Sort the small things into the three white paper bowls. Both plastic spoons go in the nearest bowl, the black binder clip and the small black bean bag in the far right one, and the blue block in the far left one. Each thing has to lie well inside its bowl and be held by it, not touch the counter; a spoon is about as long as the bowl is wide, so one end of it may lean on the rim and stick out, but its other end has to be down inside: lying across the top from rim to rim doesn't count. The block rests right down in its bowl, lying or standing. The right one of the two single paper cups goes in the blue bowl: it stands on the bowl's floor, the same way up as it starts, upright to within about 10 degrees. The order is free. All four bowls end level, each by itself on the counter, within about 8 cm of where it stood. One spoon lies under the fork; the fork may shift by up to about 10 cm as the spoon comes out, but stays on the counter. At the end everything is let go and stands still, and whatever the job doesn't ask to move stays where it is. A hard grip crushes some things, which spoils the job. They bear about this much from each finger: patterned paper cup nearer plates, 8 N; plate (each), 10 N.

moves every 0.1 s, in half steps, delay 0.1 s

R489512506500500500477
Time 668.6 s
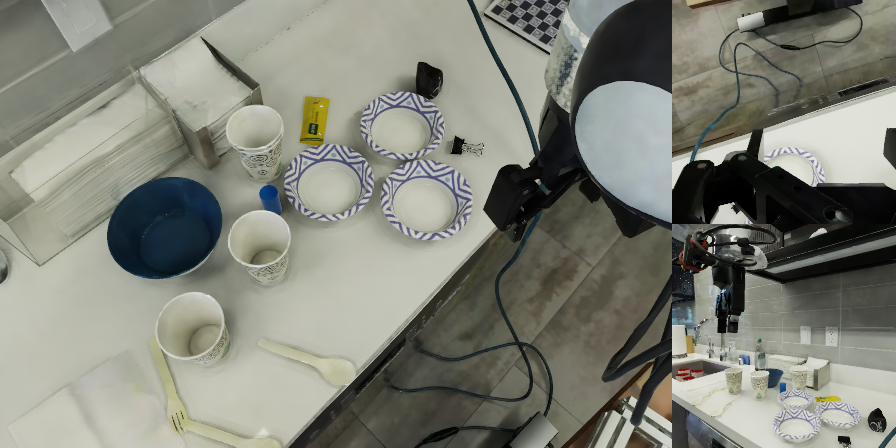C563 R555613310510599492410506456084e607548212

R478522514500500502477
R450548529502500502478
R428570541503498504488
R401594551
R386610558501500504500
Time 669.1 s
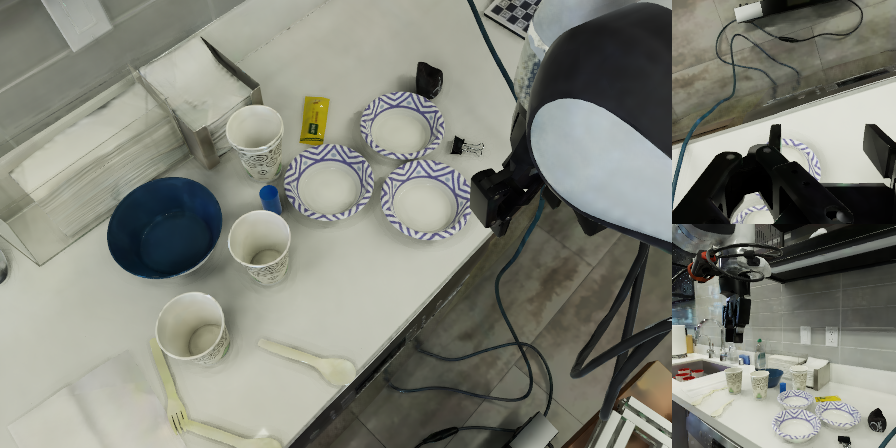C563 R549619314509599494411505455060e604547216

R375616566
R372616571501502504500
R365606576501502504500
R358594583501502506500
R349576589501502506500
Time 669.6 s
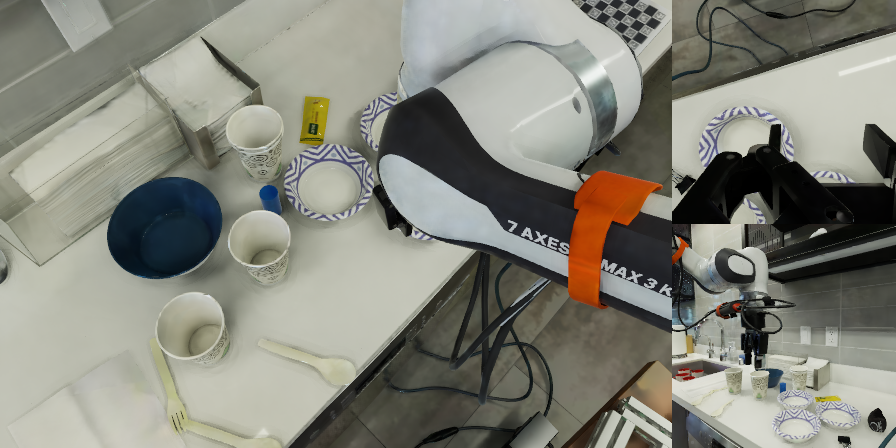C563 R528641325507600497412504453060e592544234

R342566594501502506500
R336552599501502506500
R331542602
R333540602501502506500
R333544604
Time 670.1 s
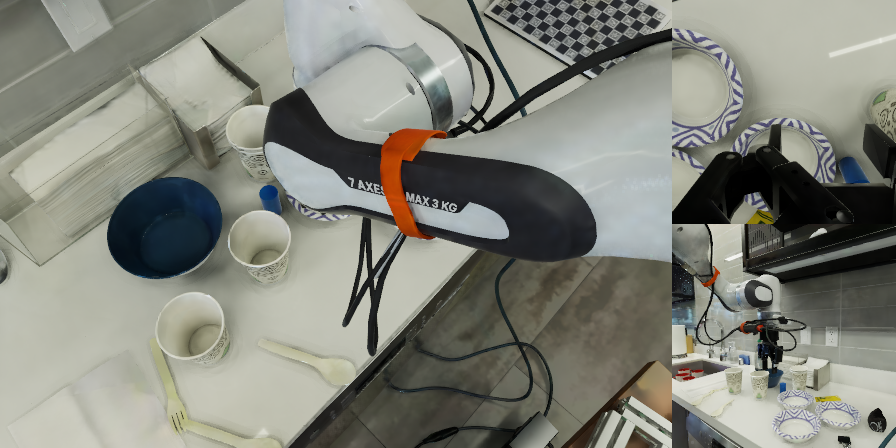C563 R502653340503600499412502452060e575549255

R355550592503502504500
R376552580
R411542562502502502500
R437530547
R463514533
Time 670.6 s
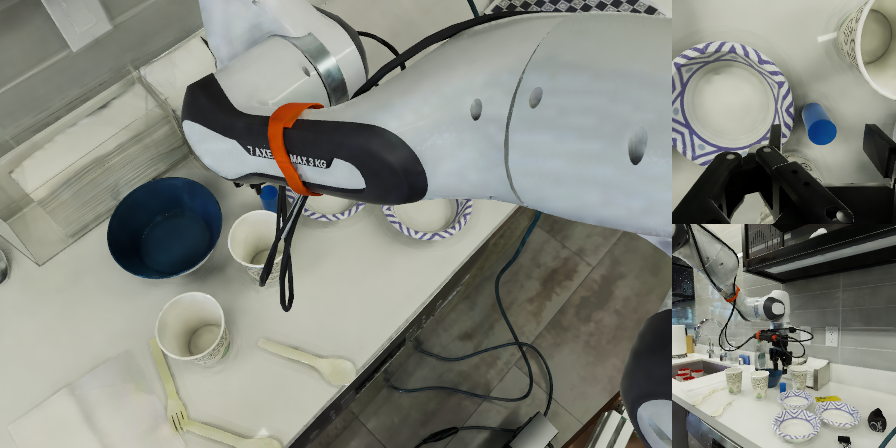C563 R480662352500600499413500451060e561560270

R478502524
R486496515
R490494512
R493494507
R493496507
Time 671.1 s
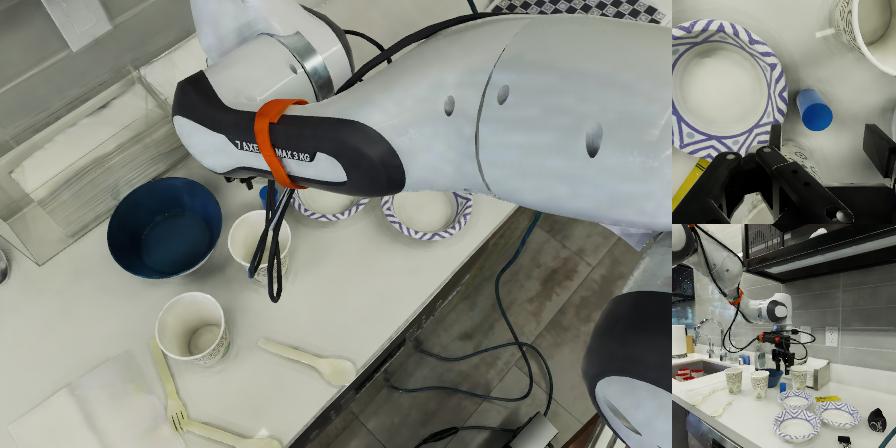C563 R477663355499600500413499451060e558563273

R495498505
hold
hold
hold
hold
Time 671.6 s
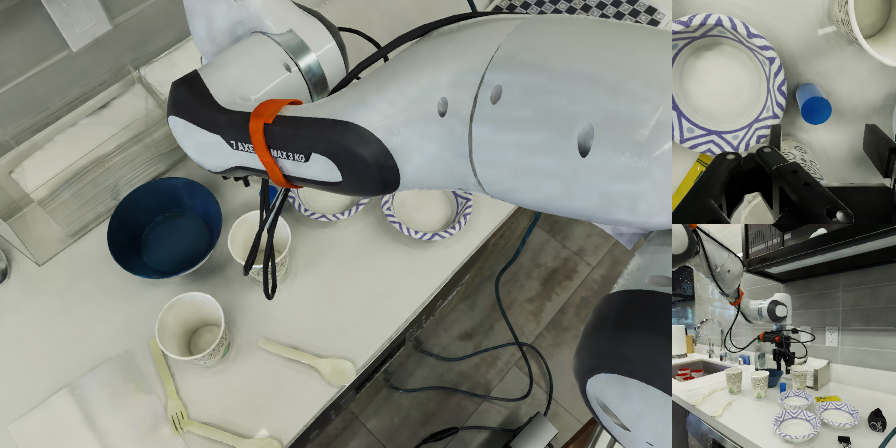C563 R476663356500600501412500452060e558564274

hold
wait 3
R498516498
R494530499
R492558499
R488580500
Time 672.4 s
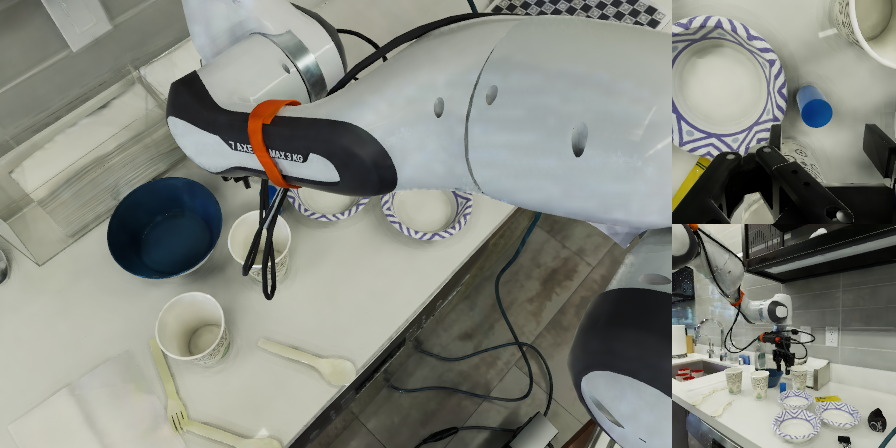C563 R476664356501600500412501452060e557565274

R489584504
R492578503
R496558503
R500538502
R500520500503500504460
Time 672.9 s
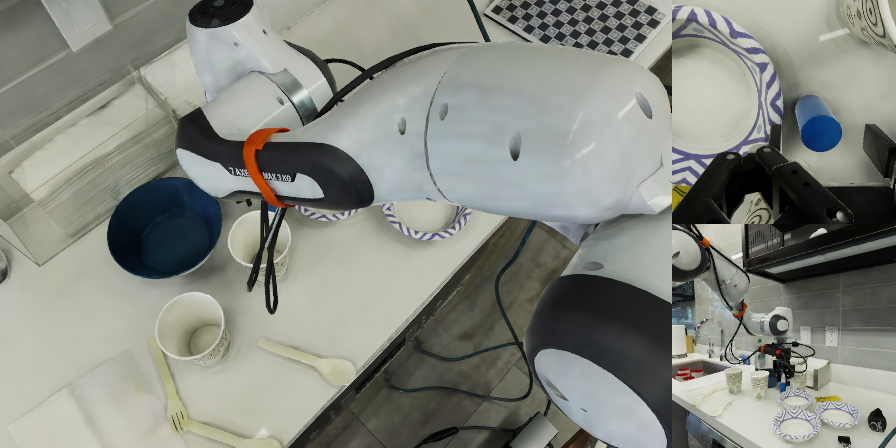C563 R475678356502600499412501452060e554569278

R502508500503500504460
R502504500503500504460
R502502500505500503460
R502502500505500503462
R502502500503500504470
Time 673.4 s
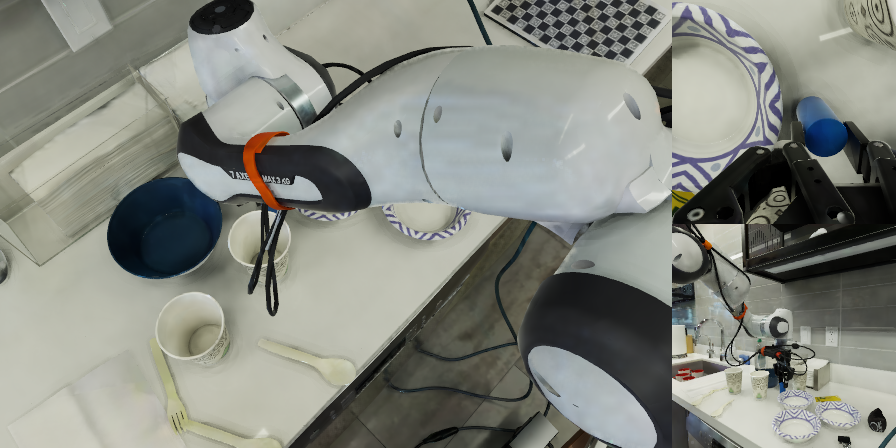C563 R475679356501600499412501452030e553570278

R506502497502500502471
R507502495502500502471
R507502495
R507502495
R507502495
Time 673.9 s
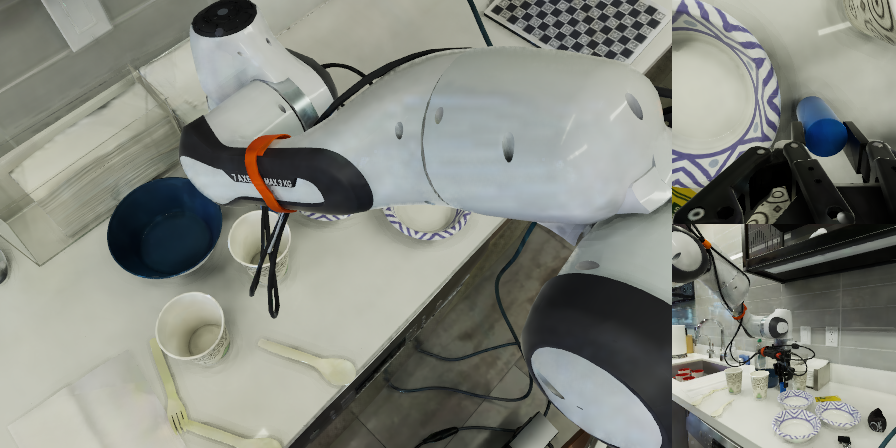C563 R474679356500600500412500452030e554569278

R507504495
R509486494
R511470492
R511438492
R509408492
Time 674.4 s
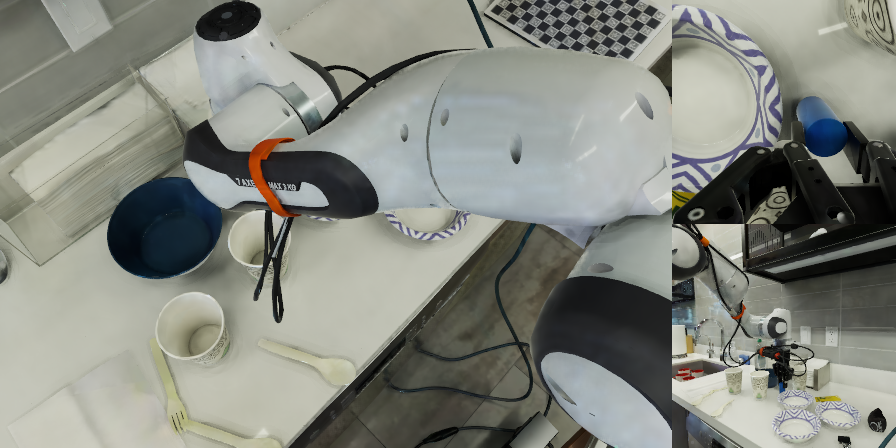C563 R475678355500600501412500452030e555568277

R507406495
R505418495
R504446497
R500470498
R498484498
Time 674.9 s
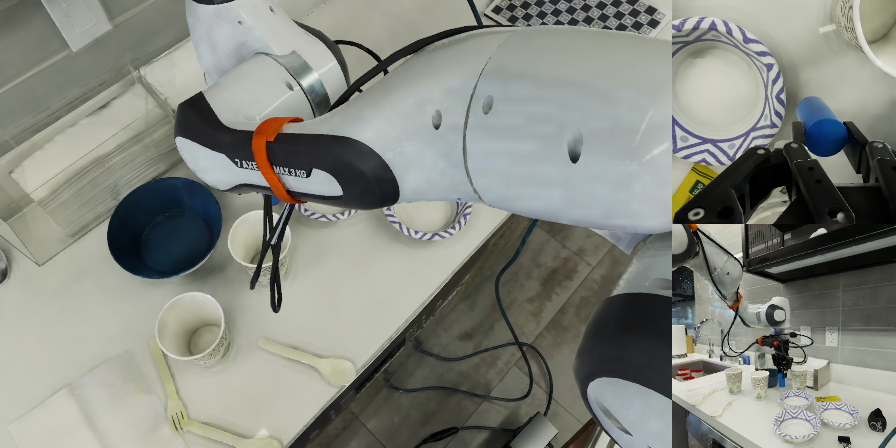C563 R477666355500600502412501452030e558564273

R498490498
R498488500
R496488501
R494486501
R494486503
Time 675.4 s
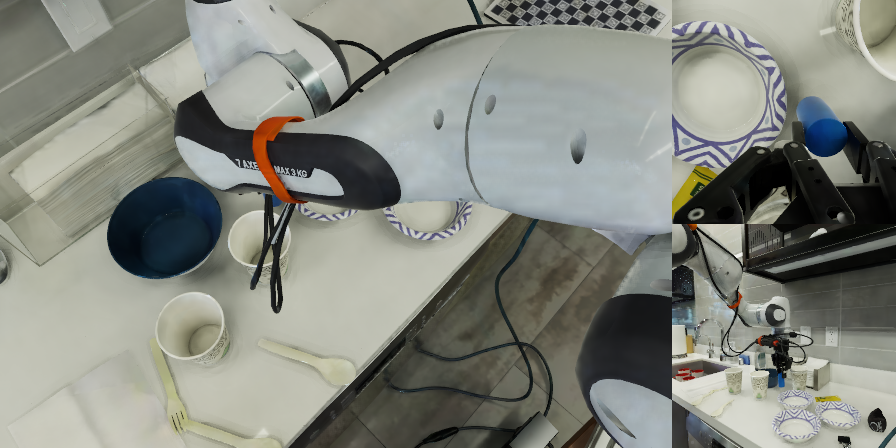C563 R477666354501600501412501452030e558563273

R492490503
R492494503
R494500501
R496502501
R498504500
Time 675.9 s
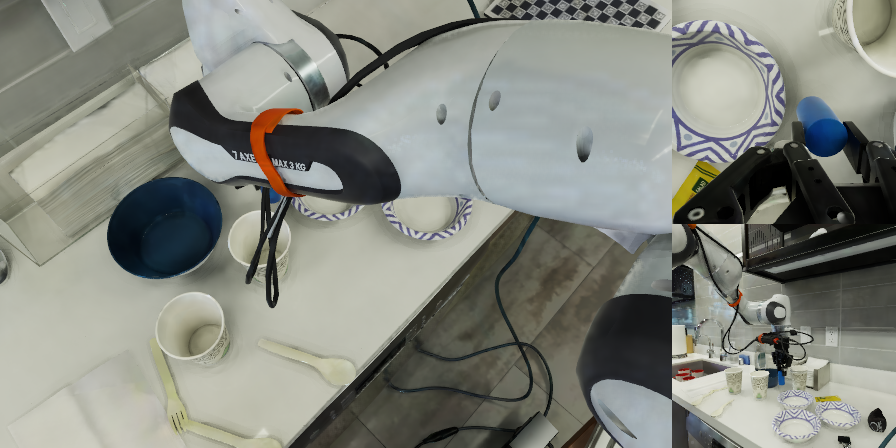C563 R477664354500600501412501452030e558563273

R498506500
R498504502
R498504502
R498504502
R498504502
R498504502
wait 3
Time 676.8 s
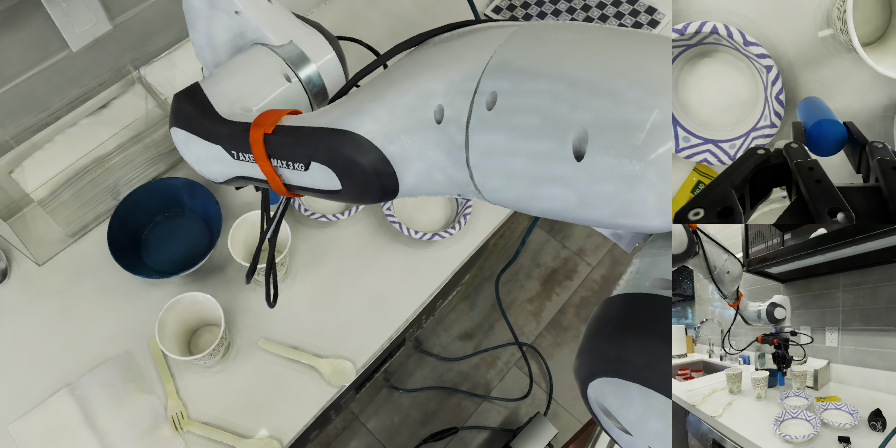C563 R476665354500600500412500452030e558564273

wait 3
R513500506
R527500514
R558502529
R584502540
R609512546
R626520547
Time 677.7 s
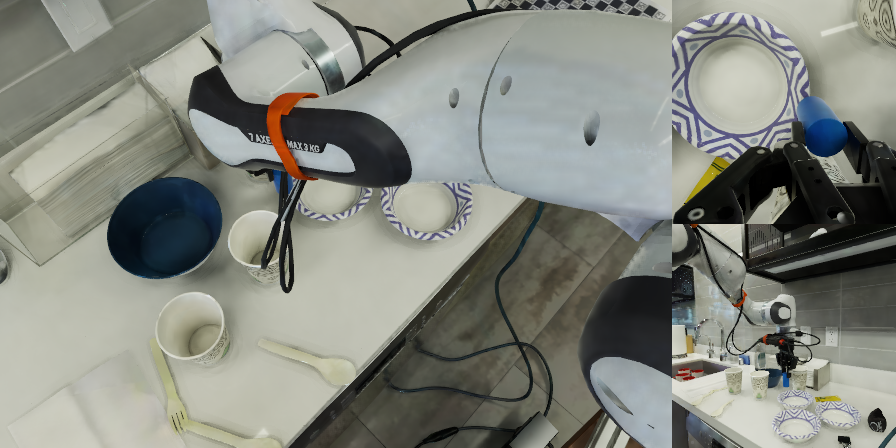C563 R483665360500600500412500452030e559564275

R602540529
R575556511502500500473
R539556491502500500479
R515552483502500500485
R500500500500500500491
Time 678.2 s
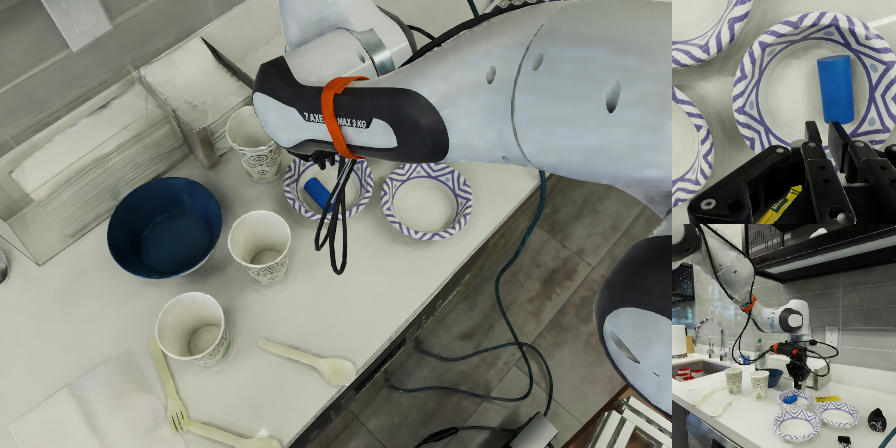C563 R498673367501600499412500452008e563564278

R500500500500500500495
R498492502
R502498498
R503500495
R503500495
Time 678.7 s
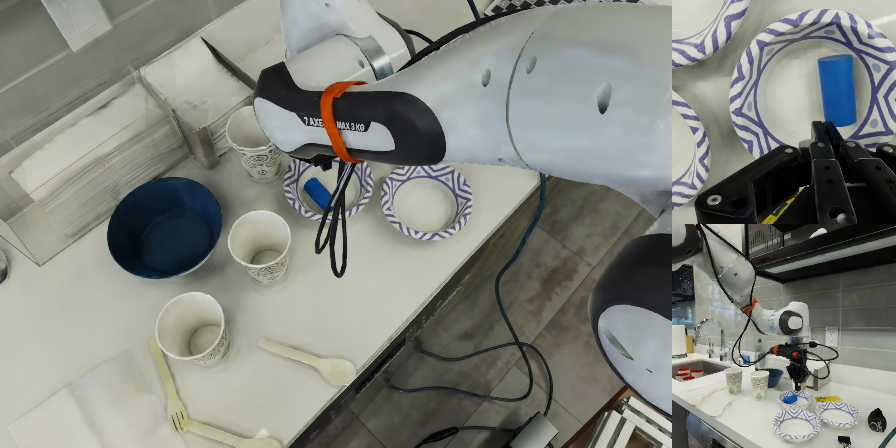C563 R498674368500600499412500452000e563564278

R504502487496494503540
R503504481493490507540
R501506469489480516540
R503510459487474520535
R505510459489478520526
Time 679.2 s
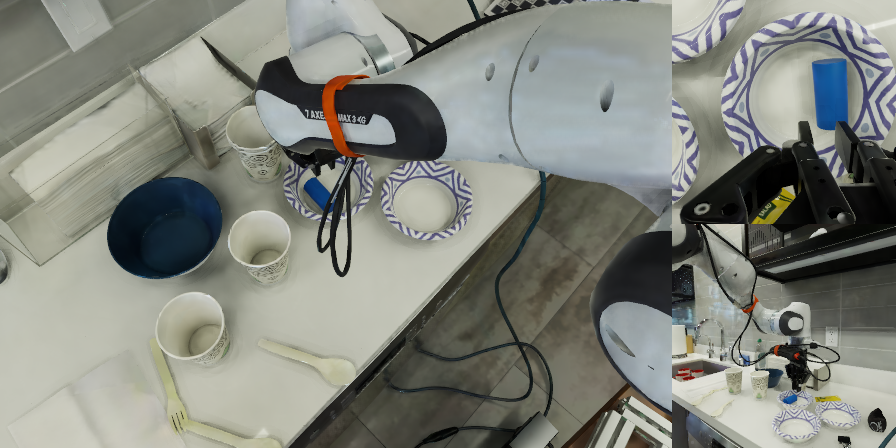C563 R497675366496600495415494447024e564564279

R508506464493482515517
R505500473498490511508
R505494479501494506500
R505492483
R505492483
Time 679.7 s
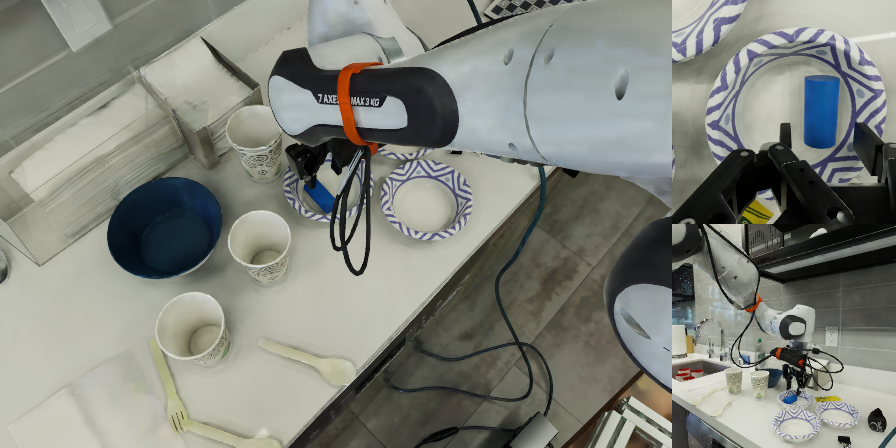C563 R497677363489599489422485440047e566564280

R507492485
R508494486
R508496488
R507500493
R504502497
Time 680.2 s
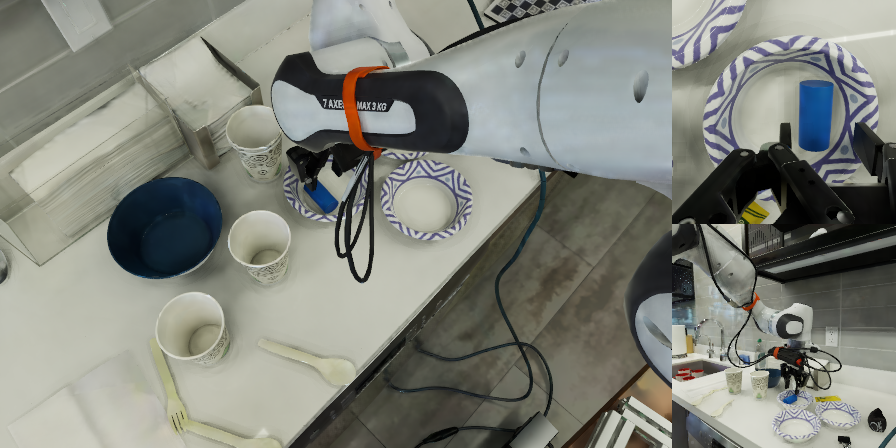C563 R498676361488599490422485439047e567562278

hold
R498502502
R497502505
R497502505
R497502505
R497502505
R497502505
R497502505
R497502505
R497502505
R497502505
R497502505
R497502505
R496502503
hold
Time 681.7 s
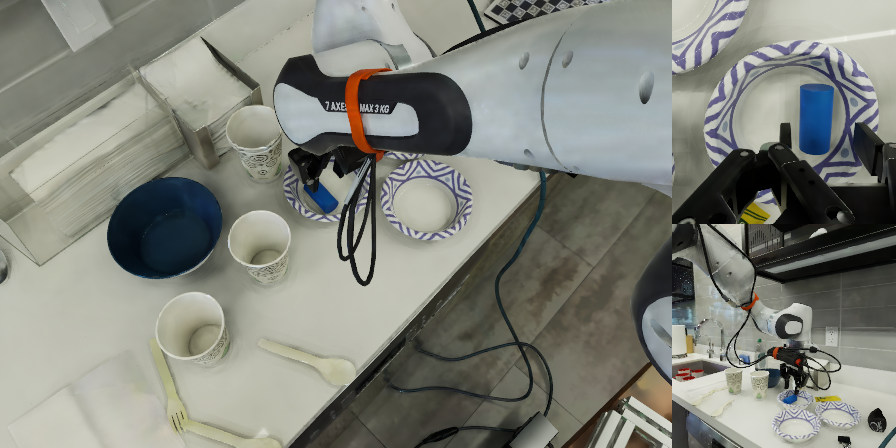C563 R498676361488599490422485440047e567562278

hold
hold
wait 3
R498510500
R496522503
R492542501
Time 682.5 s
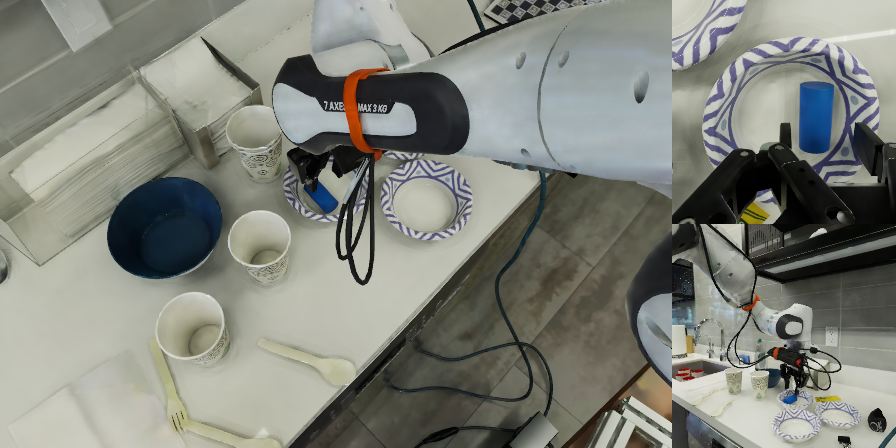C563 R498677361488599490422484440047e567563278

R490556502
R490556500
R492548499
R495534497
R499522496
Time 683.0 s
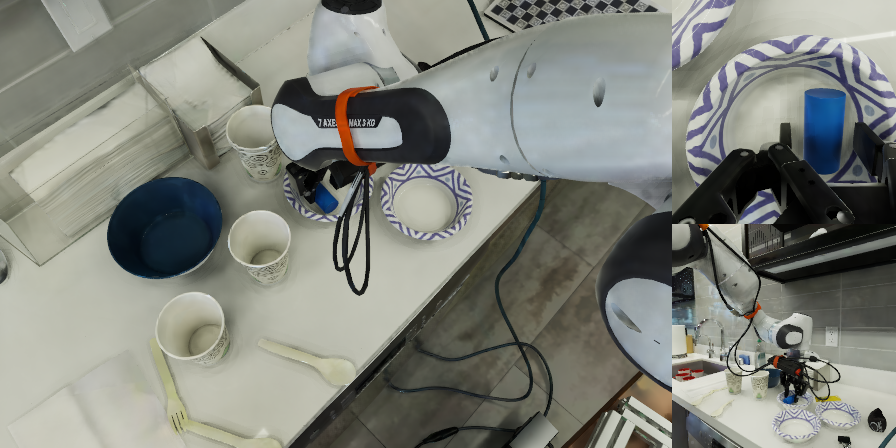C563 R496685361488599489422484440047e565566281

R502512498
R502506498
R502502498502500500460
R502502498502500500460
R502502498502500500460
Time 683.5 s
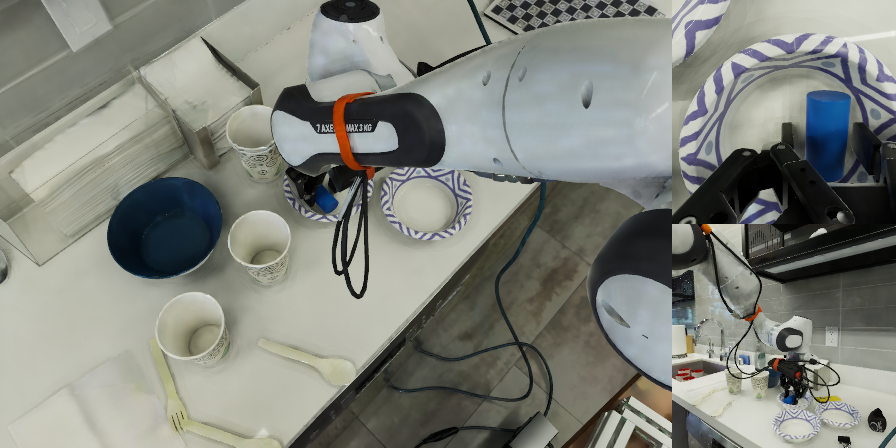C563 R496687361488599489422484440040e565566282

R504502497502500500466
R503502495502500500471
R503502495502500500471
R503502495502500500471
R503502495
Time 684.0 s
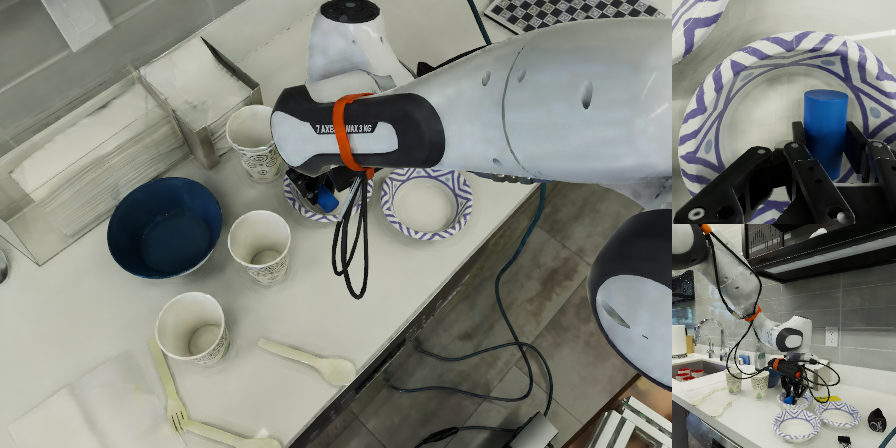C563 R496687361488599490422484440029e565566282

R503502495
R503502495
R503502495
R508484497
R512466498
R519442507508500488490
R529420515516500477490
R529424515516502475490
R524434508512504478490
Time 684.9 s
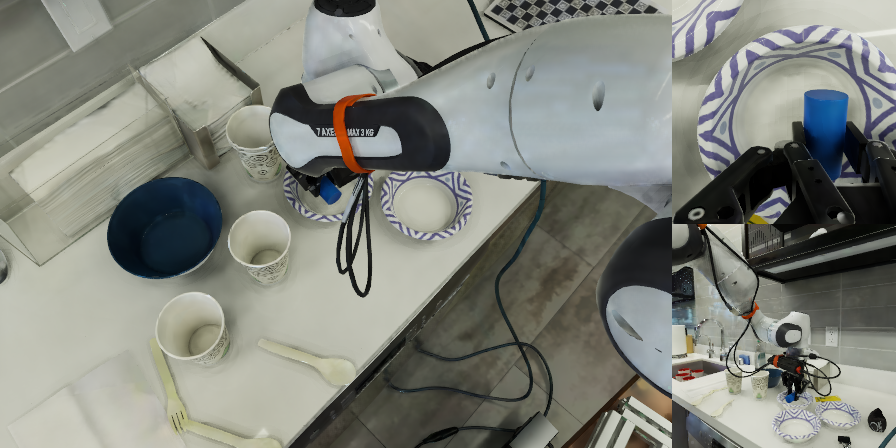C563 R497682363492600496422491438029e565565280

R519456503506504485490
R521474503502504489490
R519484503499506492490
R518486501499506494490
R516486499497506494490
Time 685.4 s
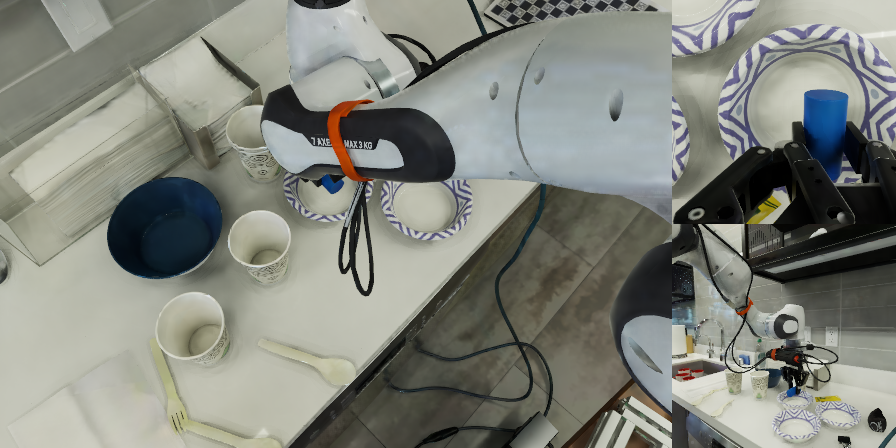C563 R498677364498600501422499437029e564562276

R514486498497504494490
R510486498497504494490
R504488501
R500492502
hold
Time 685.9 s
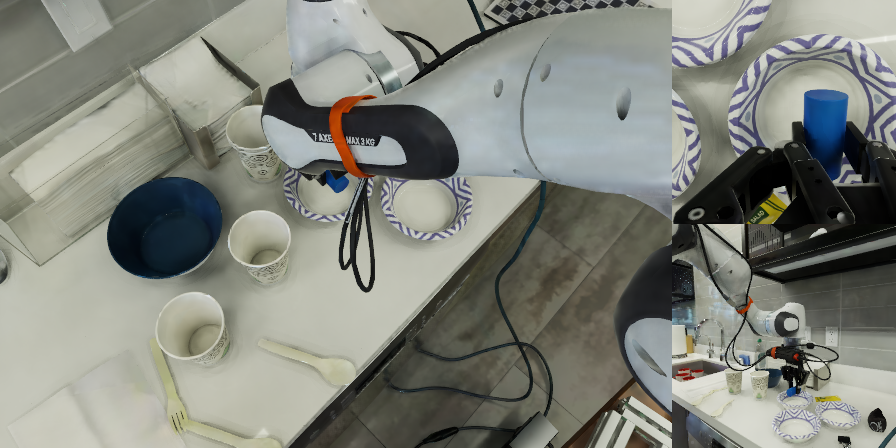C563 R500675364501600500421500439029e565562276

hold
hold
hold
hold
hold
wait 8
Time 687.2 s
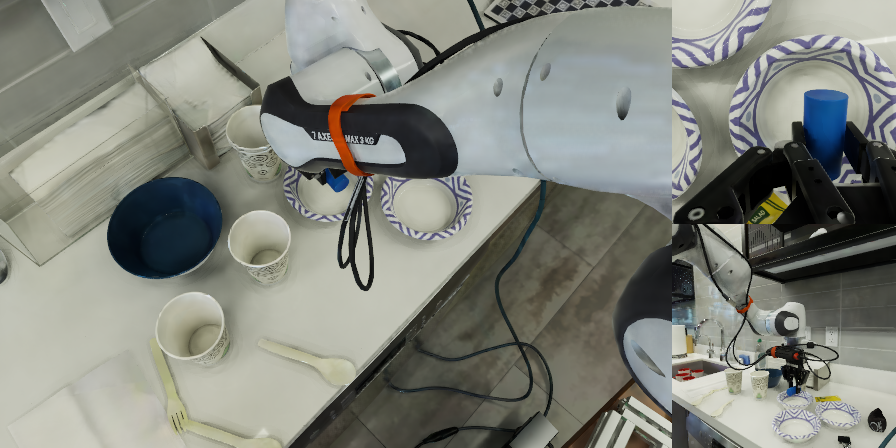C563 R500675364501600499421500439030e564562276

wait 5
R498512500
R496524503
R495544507
R491560510502498502490
R490560512
R492552512
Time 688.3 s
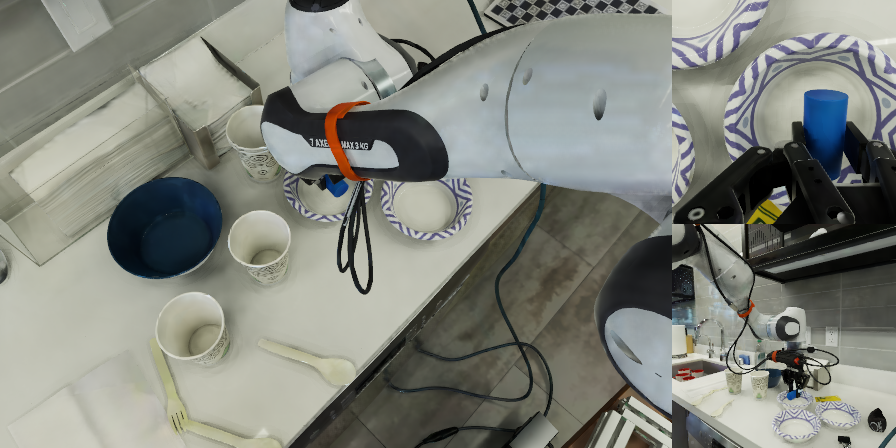C563 R500681364501600499421500439030e563564278

R493536509
R495522507
R497510505
R498504502
R498502502503500504521
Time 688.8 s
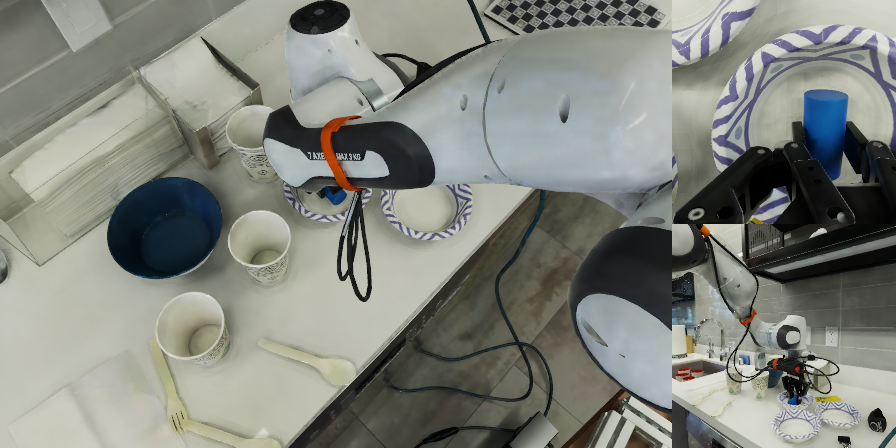C563 R499687365501600499421500439030e562567281

R500502502503500504521
R500502500502500502521
R500502500502500502514
R500502500502500502506
hold
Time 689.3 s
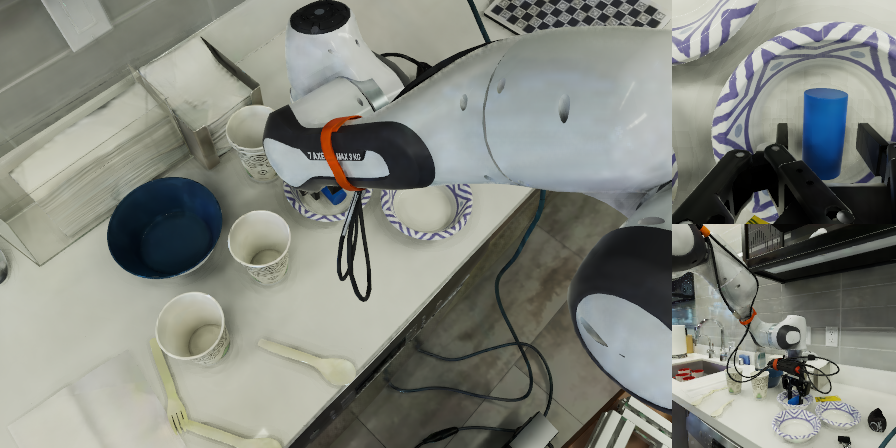C563 R499687365501600499421500439051e562567281

R502502498
R503502495
R503502495
R503500495
R504498497
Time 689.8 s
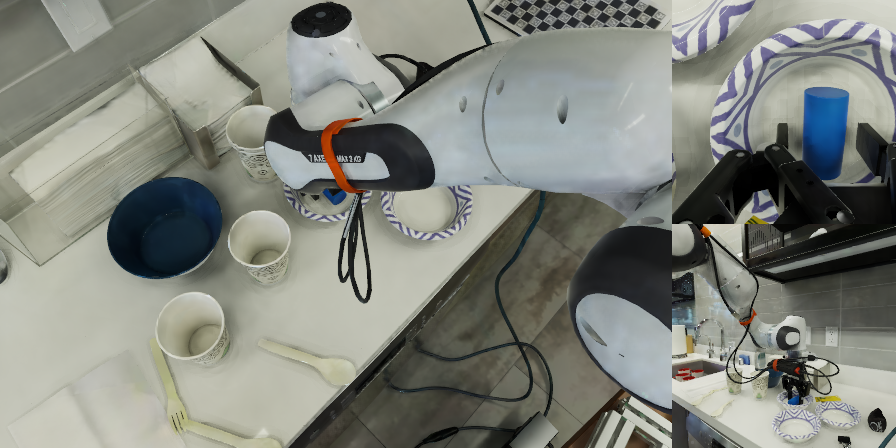C563 R499688365500600500421500439051e562567281

R502496498
R502494498
R502494498
R502494498
R502494498
R502496498
R502498498
hold
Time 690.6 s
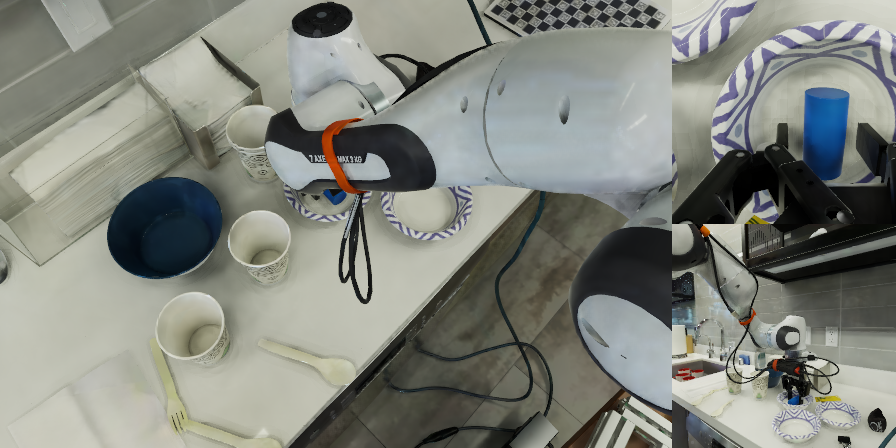C563 R499687365500600500421501439051e562566280

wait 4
R501482496
R505464493
R510432474500494500500
R512408453498490500500
R523418399498480498500
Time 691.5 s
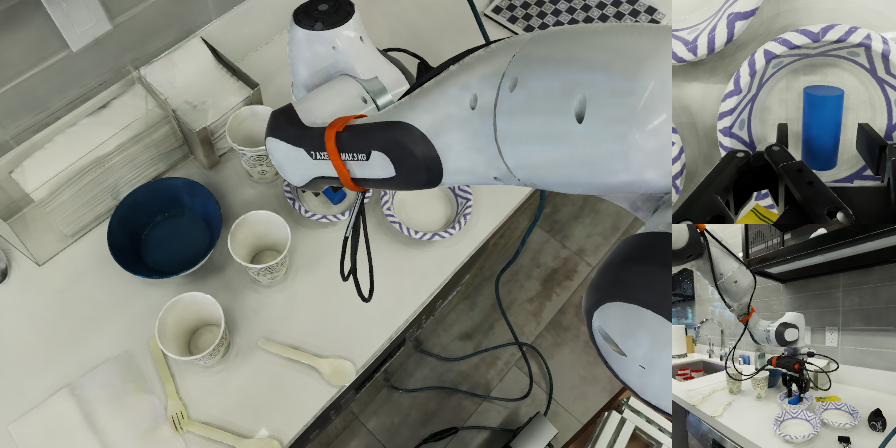C563 R499683364500600501421501438051e563564277

R531440351498472498500
R528470310496462499500
R525486293498454500500
R507494292500452502500
R492494297501454504500
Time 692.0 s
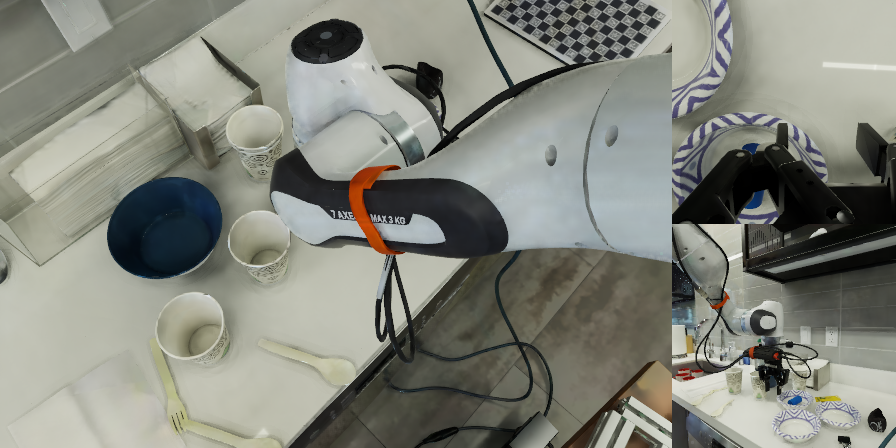C563 R502674338502600500435501424051e571552261

R472492304501458504500
R456490313501460504500
R451490342501466504500
R451490366501470506500
R460490409501478506500
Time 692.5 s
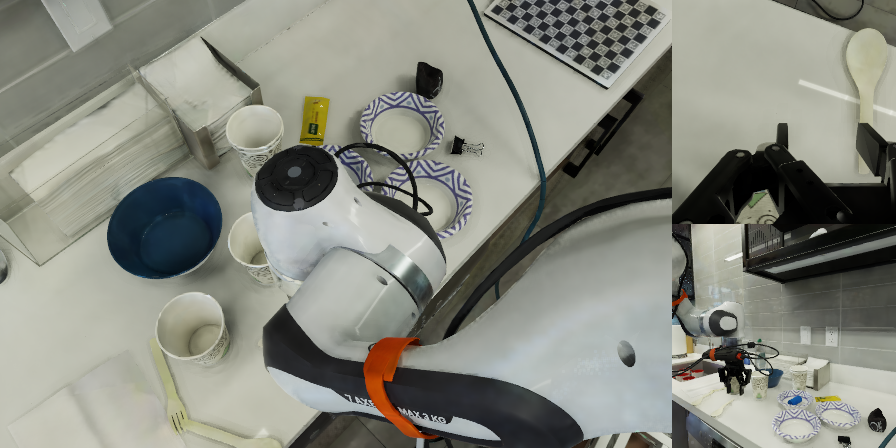C563 R496674302502600500457501410051e577546245

R470492442501486504500
R481492473501492504500
R484492491
R487492498
R486492500
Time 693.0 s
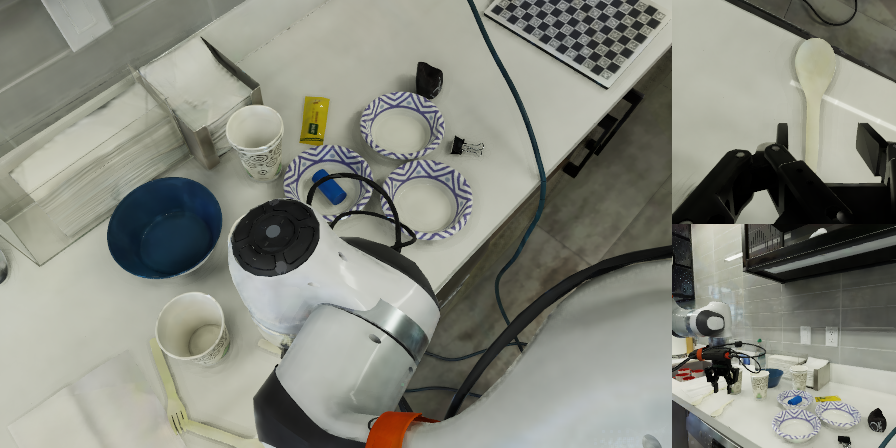C563 R493674292502600500464501407051e578545241

R486492500
R486492500
R487494498
R492494499
R494496501
R499498504
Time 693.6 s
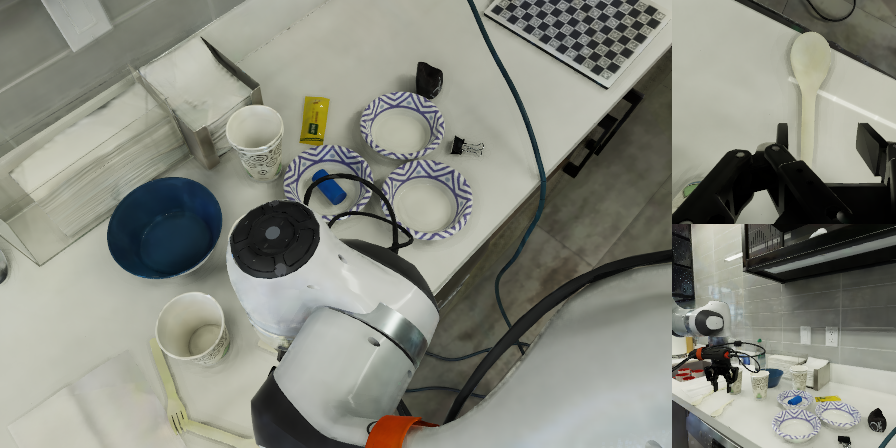C563 R492673292500600501465501406051e578545241

R499500504
hold
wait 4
R496516501
R496532503
R496560503
